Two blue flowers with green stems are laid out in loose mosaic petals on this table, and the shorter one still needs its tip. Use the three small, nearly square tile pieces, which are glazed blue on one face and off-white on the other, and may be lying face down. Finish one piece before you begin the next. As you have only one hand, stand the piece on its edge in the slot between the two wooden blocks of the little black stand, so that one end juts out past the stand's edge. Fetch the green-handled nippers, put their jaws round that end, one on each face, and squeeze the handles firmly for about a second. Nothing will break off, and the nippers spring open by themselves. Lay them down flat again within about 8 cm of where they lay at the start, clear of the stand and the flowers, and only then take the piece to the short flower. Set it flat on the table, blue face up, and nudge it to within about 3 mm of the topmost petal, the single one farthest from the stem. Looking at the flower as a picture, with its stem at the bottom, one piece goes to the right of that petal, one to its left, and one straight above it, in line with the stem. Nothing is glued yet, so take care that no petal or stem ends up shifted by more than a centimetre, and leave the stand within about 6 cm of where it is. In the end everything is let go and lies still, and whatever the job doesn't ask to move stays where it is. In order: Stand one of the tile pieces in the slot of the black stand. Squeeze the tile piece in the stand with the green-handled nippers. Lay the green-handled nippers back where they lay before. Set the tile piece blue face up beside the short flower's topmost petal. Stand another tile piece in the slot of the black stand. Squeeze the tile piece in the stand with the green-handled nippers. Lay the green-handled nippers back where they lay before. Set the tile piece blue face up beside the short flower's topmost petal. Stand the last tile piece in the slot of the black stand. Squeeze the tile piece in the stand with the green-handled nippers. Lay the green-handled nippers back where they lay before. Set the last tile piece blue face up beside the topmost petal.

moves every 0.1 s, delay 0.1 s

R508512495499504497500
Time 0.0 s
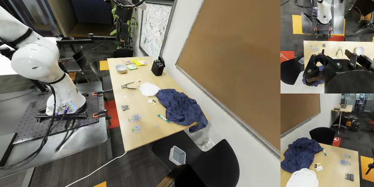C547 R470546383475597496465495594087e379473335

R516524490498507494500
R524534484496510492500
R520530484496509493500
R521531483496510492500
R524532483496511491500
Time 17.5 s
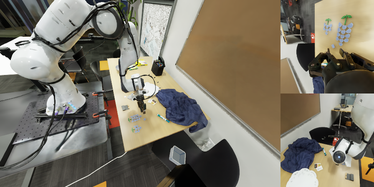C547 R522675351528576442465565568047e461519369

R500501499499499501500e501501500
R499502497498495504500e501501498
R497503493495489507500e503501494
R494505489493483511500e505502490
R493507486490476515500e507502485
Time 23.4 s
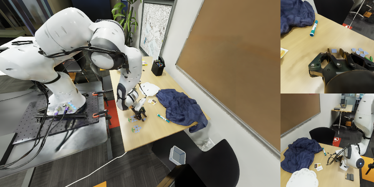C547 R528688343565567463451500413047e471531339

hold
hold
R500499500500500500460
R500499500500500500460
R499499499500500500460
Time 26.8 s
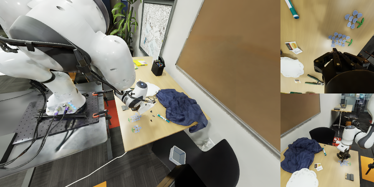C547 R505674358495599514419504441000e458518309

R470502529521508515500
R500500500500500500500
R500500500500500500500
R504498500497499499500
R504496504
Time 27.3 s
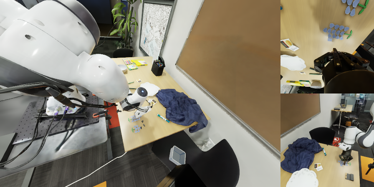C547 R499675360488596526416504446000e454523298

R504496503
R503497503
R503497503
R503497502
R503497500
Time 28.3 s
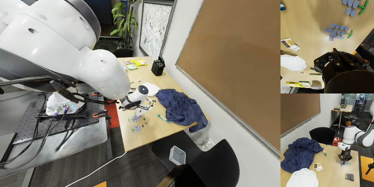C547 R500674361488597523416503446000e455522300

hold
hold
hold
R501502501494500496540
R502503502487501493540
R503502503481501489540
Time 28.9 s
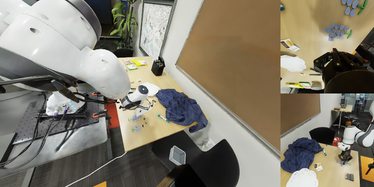C547 R500676360489597520415502447011e456520306

R505498504477501487536
R507494504476501486528
R509491502476502485519
R509491501477502485511
R507494499478502486500
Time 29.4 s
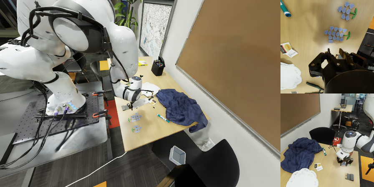C547 R501677363505599490414499449047e462513334

R505497496477502487500
R504499495478502487500
R503500495478502487500
R503501496478502487500
R503503497477501488500
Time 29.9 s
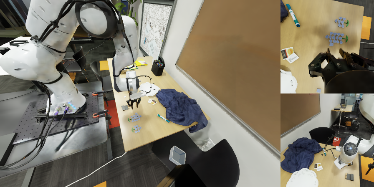C547 R502675363519590460412498453047e461512354

R504505498477501488500
R503509498478501488500
R501512498478502489500
R500517498484502493500
R499520498490502496500
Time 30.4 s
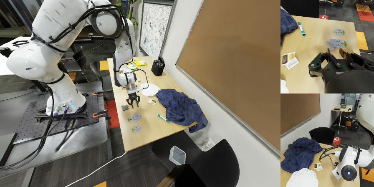C547 R503674364532571437411499454047e460516368

R500521496495502498500
R501521493497502500500
R500517492
R499513493
R498511495
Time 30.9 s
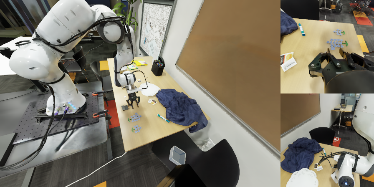C547 R504678364533567434411500455047e461522373

R497509495
R497508495
R496508495
R497508496
R498506497
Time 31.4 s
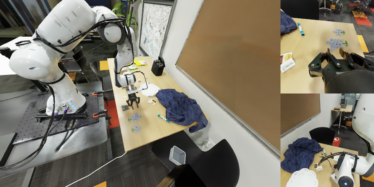C547 R503679363532567433410499456047e461523373

R499503499
hold
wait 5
R502503495
R505507489
R507510484
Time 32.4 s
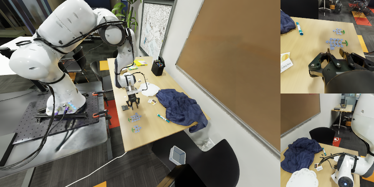C547 R504680362532567433410498456047e462525372

R508513483
R508514487
R507516492
R506517496503498500500
R506516499503498500500
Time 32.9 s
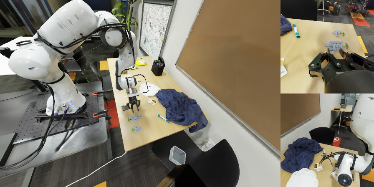C547 R505682356530566431409498458047e463527371

R505515500503498500500
R504515501503498500500
R504515502503498499500
R503515502503498499500
R503513502503498500500
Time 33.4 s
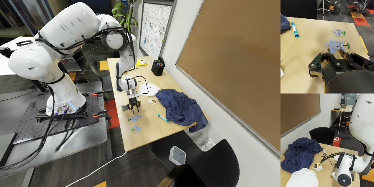C547 R506685356531566431409498458047e464529371

R503511502503498500500
R504509502503498500500
R504507502502498500500
R503507502502498500500
R503507502502498500500
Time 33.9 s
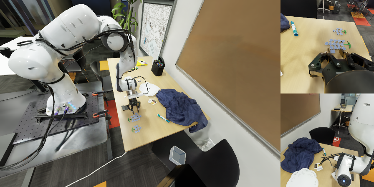C547 R506687356531566432410498457047e465530371

R502506501
R501504500
R501502500
hold
hold
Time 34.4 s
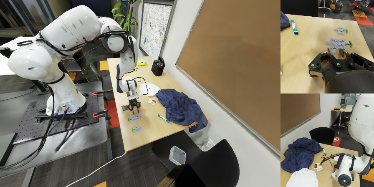C547 R506688356532567433410499456047e465531371

hold
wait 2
R499499501500500500460
R499499500500500500460
R499500500500500500460
R496500499500500500465
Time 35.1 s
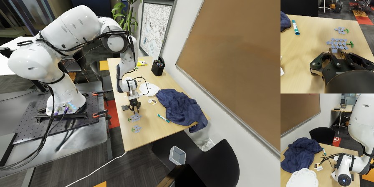C547 R507688357532567433410499456026e465531371

R495501498500500501474
R495501498500500501479
R495501498500500501479
R495501498500500501479
R495501498
R495501498
R495501498
R495501498
R495501498
R495501498
R495501498
R495501498
R495501498
R495501498
R495501498
R495501498
R495501498
R495501498
R495501498
R495501498
R495501498
R495501498
R495498499
R495495500
R495495500
R496495500
R496495500
R497495500
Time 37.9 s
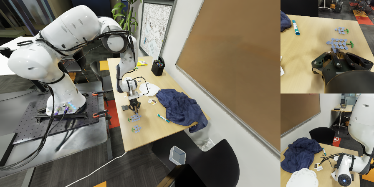C547 R507688357532567433410499456020e465531371

R497495500
R497495500
R498495501
R499495501
R501495501
R503495501
R503496501
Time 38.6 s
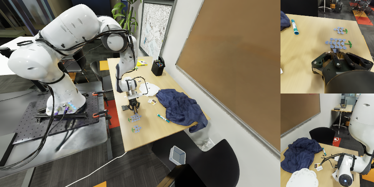C547 R506687357532568434410499456020e465530371

R502498501
hold
hold
hold
hold
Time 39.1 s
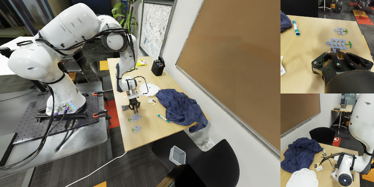C547 R506686357532568434410499456020e464528369

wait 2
R500493500501500501490
R500486500503500502490
R500481500511500505490
R500478500518500508490
R499476499523501510490
R498474498525500510490
R493477502526500510490
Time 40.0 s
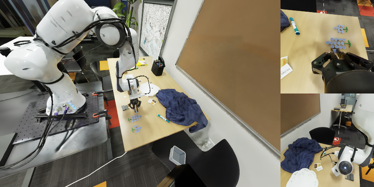C547 R506681358522585451409499459021e464519357

R488481506525499510490
R484487510525499510490
R482493513525499511490
R481496515525499511490
R482498515525500511490
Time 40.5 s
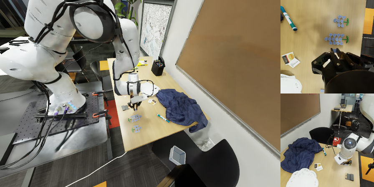C547 R502677361510597479409500459021e462512340

R482499514526500511490
R482500515526500511490
R482502515527500511490
R481505517527500511490
R482506519528500511490
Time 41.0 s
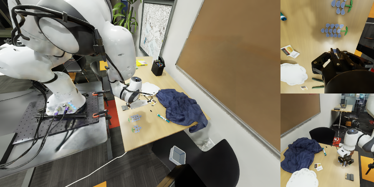C547 R496675364495599510408499460021e459515318

R482507520529500511490
R482507521529500511490
R484507523529500511490
R486508524528500510490
R489508523526501509490
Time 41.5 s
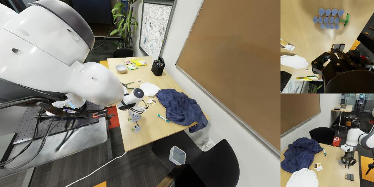C547 R489674368482590540408499461021e450529290

R494509522522501508490
R499509518515500505490
R501511516512500504490
R501513514510499504490
R500514511509499504490
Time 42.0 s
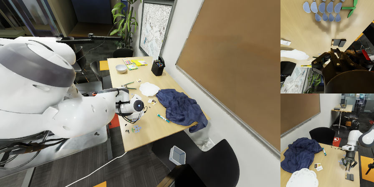C547 R486675371477579557407500462020e441543277

R500515509509499504490
R501513507507499503490
R501510507505499502490
R501508506503499502490
R501506506
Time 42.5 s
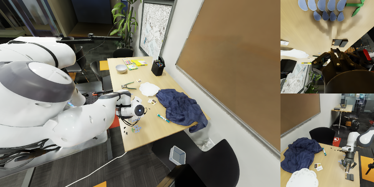C547 R486678373475575562407501462020e440549275

R500506505
R500506504
R500506503
R500506503
R500504502
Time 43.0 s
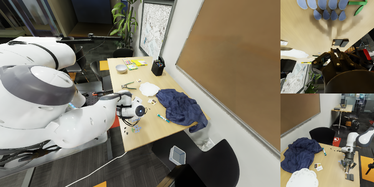C547 R486679373474573563408500461020e440551275

R500502501
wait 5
R499500498
R499500498
R499502498
R499505498
R499508498
R499510499
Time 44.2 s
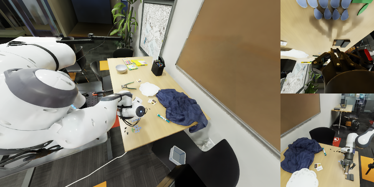C547 R486680374473573563408500461020e440552276

R499511499
R500512501
R500512501
R500513503
R501511503
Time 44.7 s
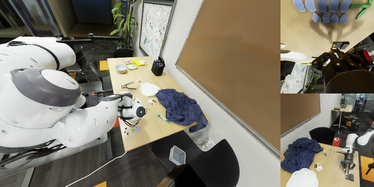C547 R486682373472574561408498460020e441553276

R501509504e503507502
R501506504e502506502
R502505504
R502504504
R502504503
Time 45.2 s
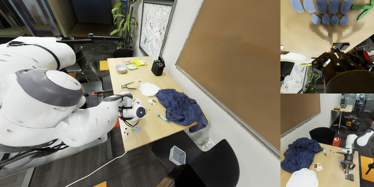C547 R486683373472574561408498460020e442554277

R502504503
R501503503
R501502503
R501501502
hold
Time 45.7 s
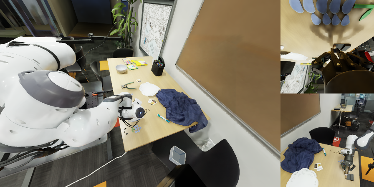C547 R486684374473573562408499461020e442554277

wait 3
R500501500499499500490
R499503500
R499505500
R498507499
R498508499
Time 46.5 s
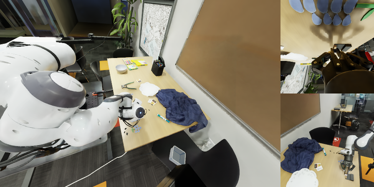C547 R486685374473574562408499461020e443555277

R499508499
R499507500
R499505500
R500503500
hold
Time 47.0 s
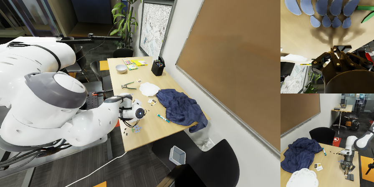C547 R486687374473574562408499461020e443556278

hold
hold
R500501500500499499527
R500501500500499499527
R500501500500499500527
R499501500500499500519
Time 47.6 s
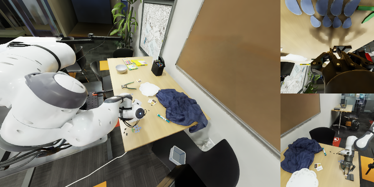C547 R486687374473574562408500460037e443556278

R499501499500499500511
hold
hold
hold
hold
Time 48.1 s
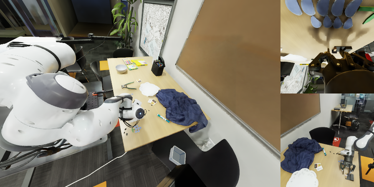C547 R486688374473574562408500460048e443557278

hold
hold
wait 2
R499493500
R499487500
R499472500500501500488
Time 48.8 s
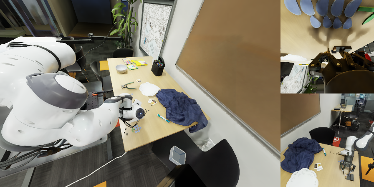C547 R486687374472574562409500459048e443556278

R498458499500501500488
R496462498499501501491
R493471496
R491482496
R491488498
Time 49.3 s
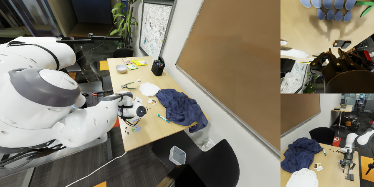C547 R487680374473574562409502459035e441552276

R493490499
R495491499
R498493498
R500495499
R501498500
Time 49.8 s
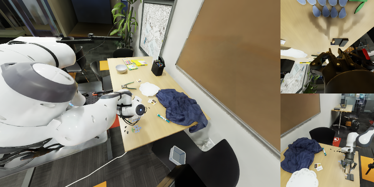C547 R485677374472574561409499460035e440549276

hold
R501501501
R502501501
R502501501
R502502501
R502502501
R502502501
R502502501
R502502501
R502502501
R502502501
R502502501
R501502501
R501502501
R501502501
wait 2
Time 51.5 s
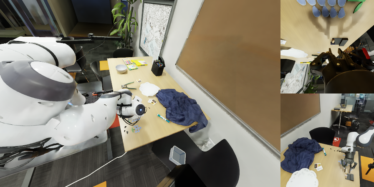C547 R485677374473574562408499460035e440548276

hold
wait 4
R499500502499498499500e503499502
R499502509497494498500e512498509
R499504519494488497500e525496520
R499506531489480495500e539493534
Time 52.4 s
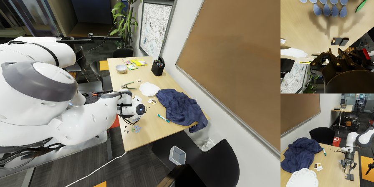C547 R485677376471574560410500457035e444549279

R500507543485474493500e552490550
R500507553481470491500e559486566
R501506560478467488500e561483580
R501504564476465485500e558479591
R502501567476465481500e550476599
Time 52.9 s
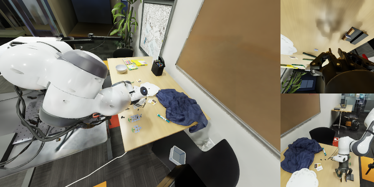C547 R482681399464586536433502426035e460548300

R503498569477466477500e539475603
R503494571480468475500e528474603
R502490571483471474500e517475598
R501487567487475474500e507477589
R501486559490479476500e500479575
